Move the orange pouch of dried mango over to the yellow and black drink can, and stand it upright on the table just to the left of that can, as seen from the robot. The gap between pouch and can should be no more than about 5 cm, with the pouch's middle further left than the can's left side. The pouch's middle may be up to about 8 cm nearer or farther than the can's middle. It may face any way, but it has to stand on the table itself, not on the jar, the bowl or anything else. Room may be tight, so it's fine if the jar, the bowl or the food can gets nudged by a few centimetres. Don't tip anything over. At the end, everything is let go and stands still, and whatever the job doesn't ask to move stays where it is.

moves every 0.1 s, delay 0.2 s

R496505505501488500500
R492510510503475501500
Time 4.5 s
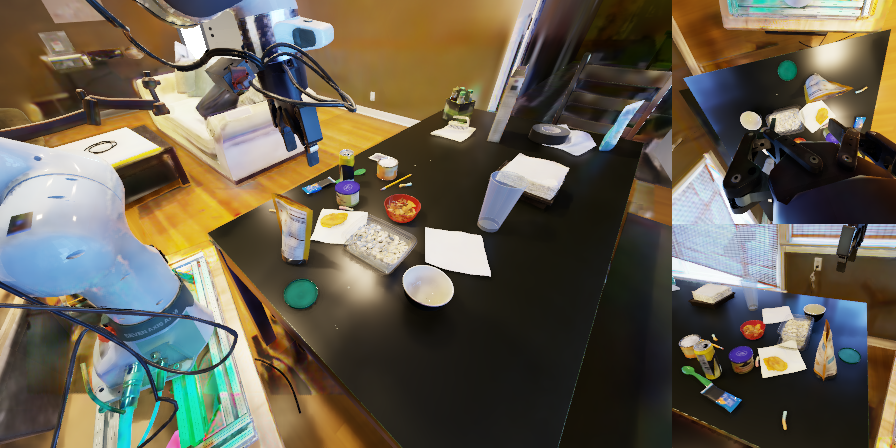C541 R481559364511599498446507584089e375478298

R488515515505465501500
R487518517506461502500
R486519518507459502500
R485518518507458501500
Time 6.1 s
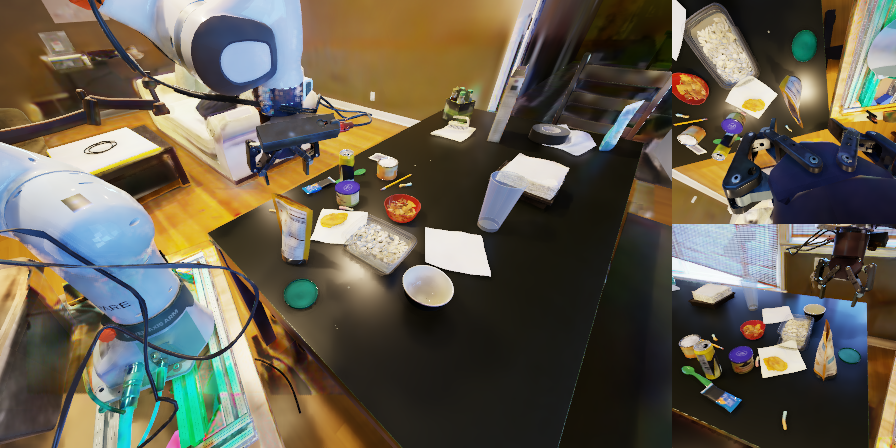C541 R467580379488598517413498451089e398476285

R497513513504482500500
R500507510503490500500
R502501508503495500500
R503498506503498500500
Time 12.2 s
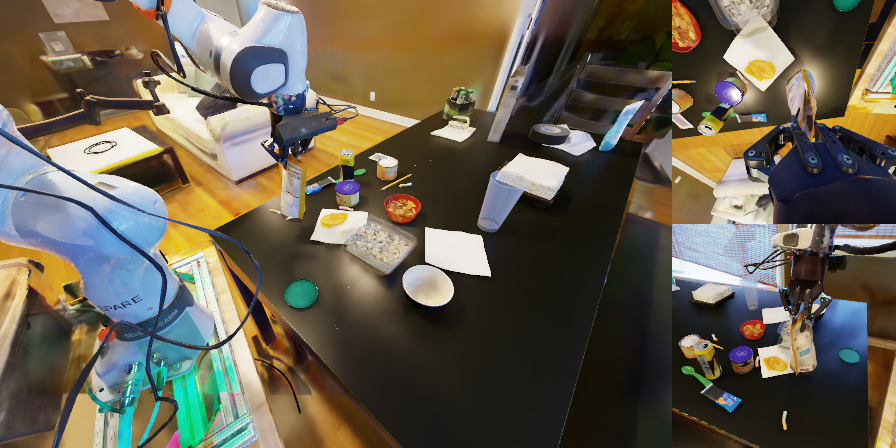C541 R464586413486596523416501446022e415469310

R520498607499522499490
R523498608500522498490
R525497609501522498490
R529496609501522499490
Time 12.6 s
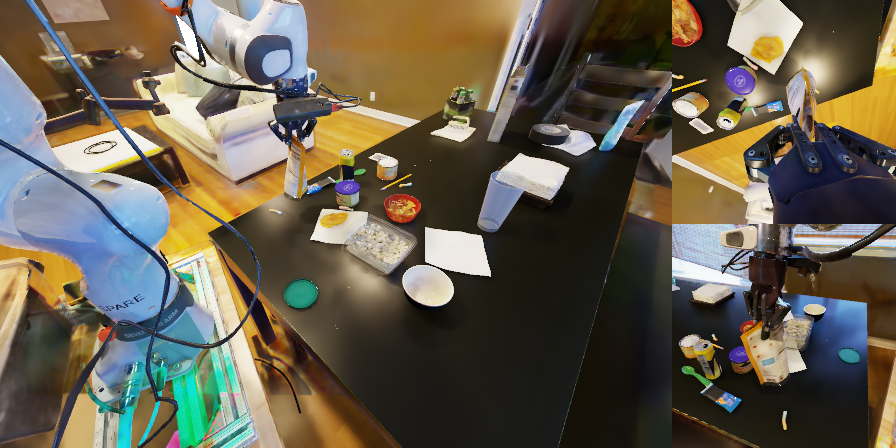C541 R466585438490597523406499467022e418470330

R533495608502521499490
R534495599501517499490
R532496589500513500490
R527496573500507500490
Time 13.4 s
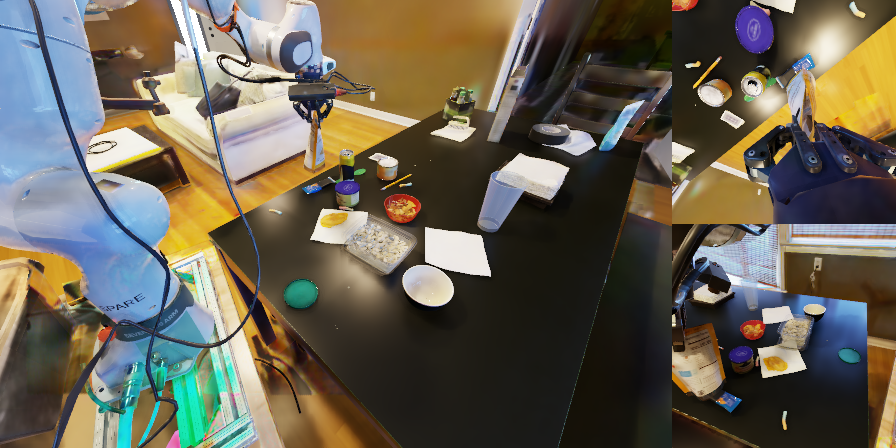C541 R480586481500597525400501498022e423486366

R502490514
R500489513
R500490512
R501491511
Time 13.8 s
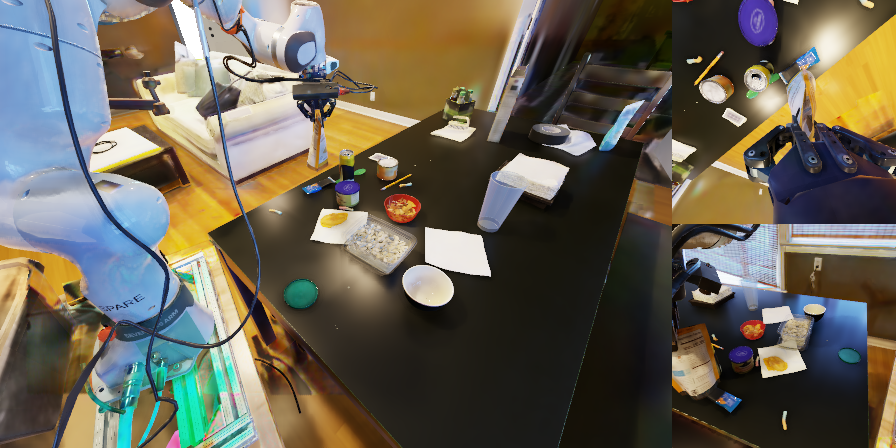C541 R482586484501597525400501499022e425489369

R501495508
R501498504
hold
hold
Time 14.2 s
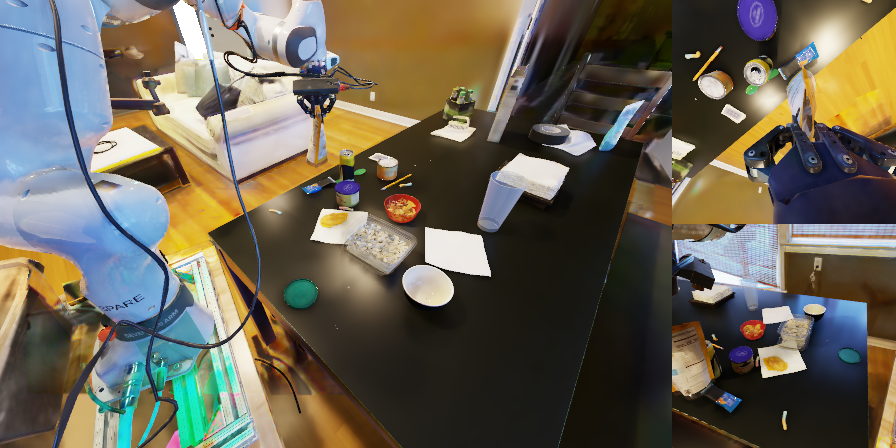C541 R482584487500597526400500499022e425490370

hold
hold
hold
hold
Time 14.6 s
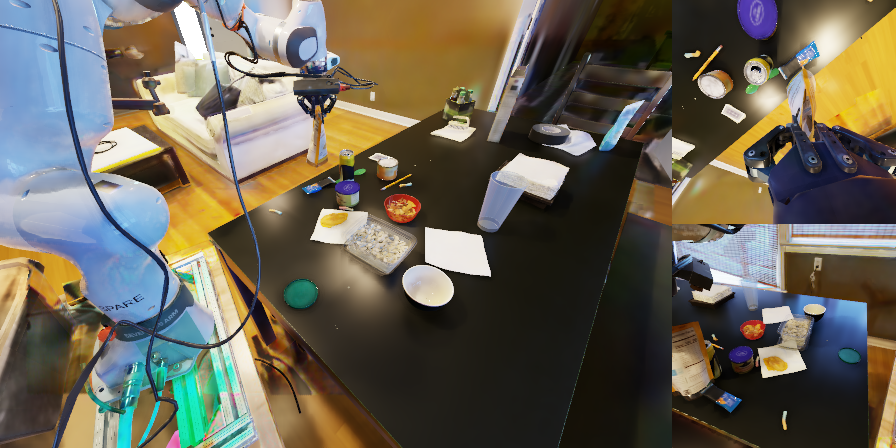C541 R482584488500597526400500498022e425490370

R511499509
R521499519500498500490
R527500525
R533504532
R535509536500498500490
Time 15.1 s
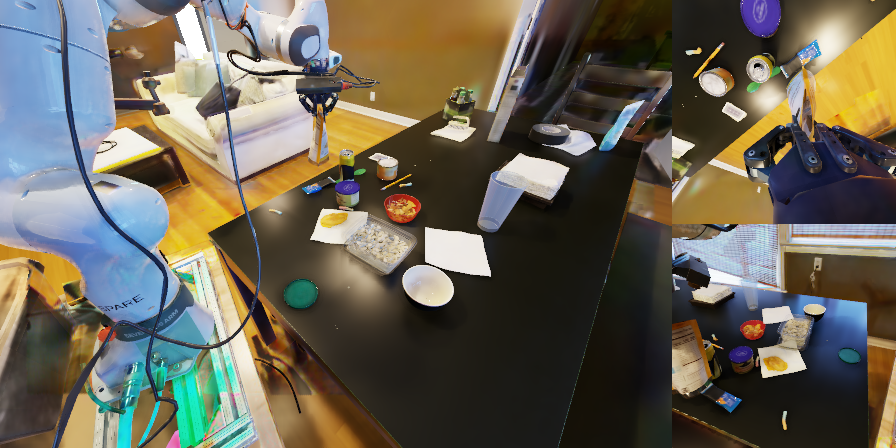C541 R484583489499597526400500497022e427492372

R535511539
R531522536
R527533533
R521538528
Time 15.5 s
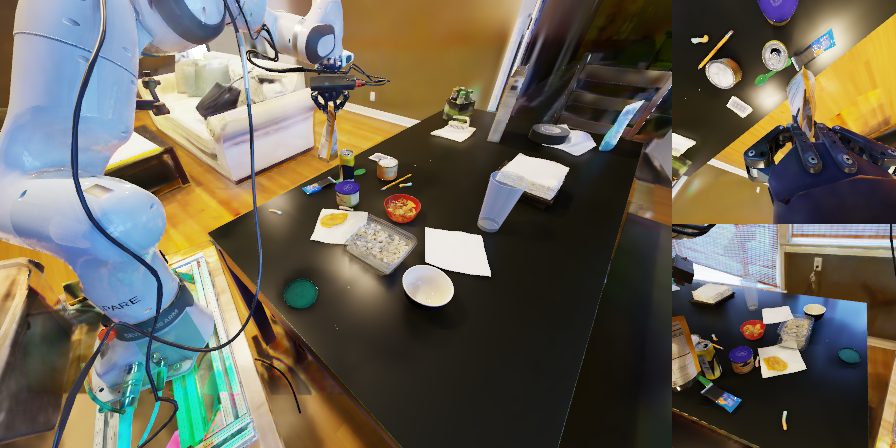C541 R494584496498597526400499496022e433502378

R513530521
R507526515
R503521511
R501519508
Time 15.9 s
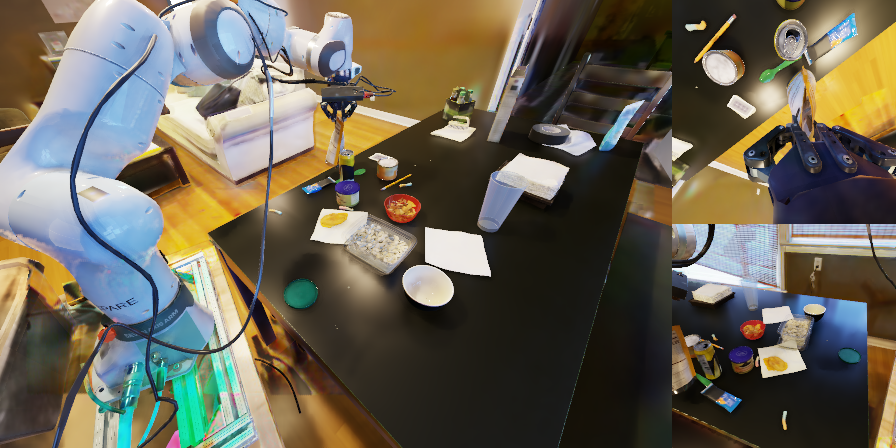C541 R500595502498597525400499495022e439515384

R501517506
R502516506
R502513506
R503509506
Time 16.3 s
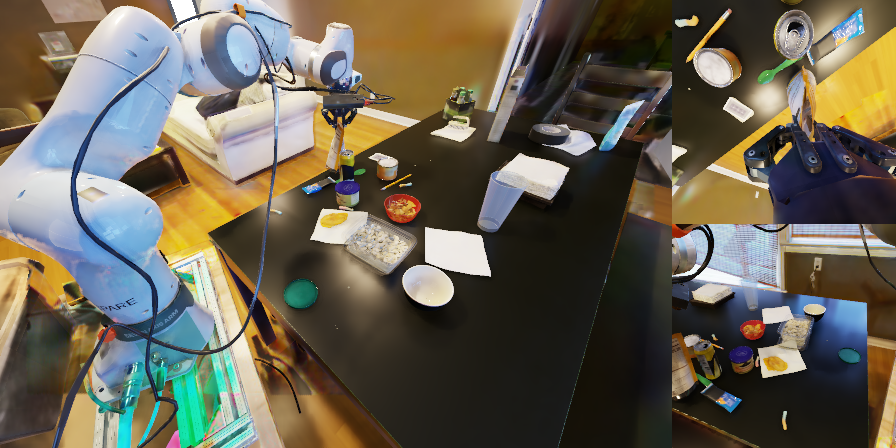C541 R500601503497597524400498495022e440519386

R502508506
R502508506
R502510506
R502511506
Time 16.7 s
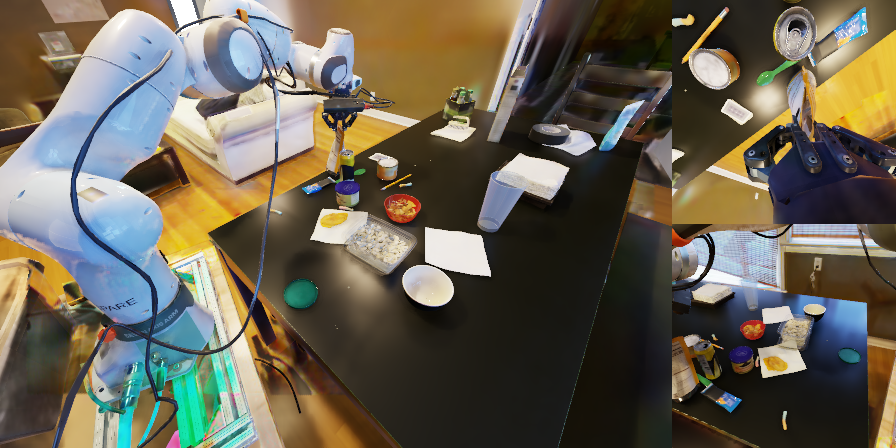C541 R500603503497597524400498495022e440520386

R502509506
R502506505
R502504505
R502504505
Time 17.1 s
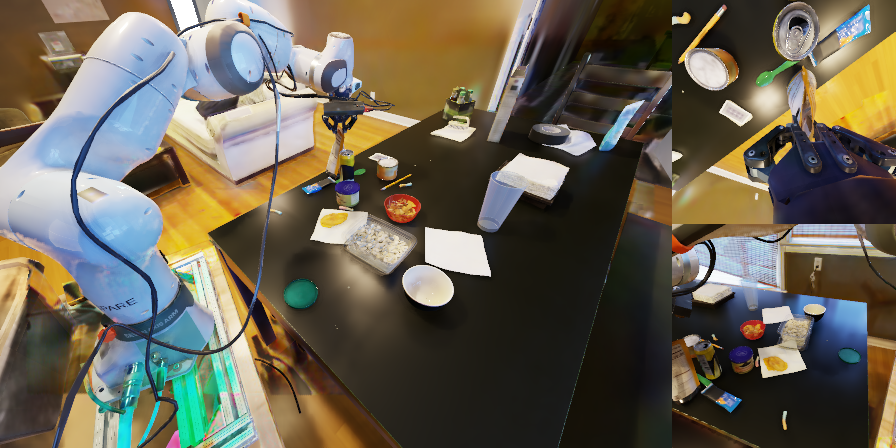C541 R500605503497597524400498495022e440521386

R502504505
R502504505
R501503504
R501503502
R500503501
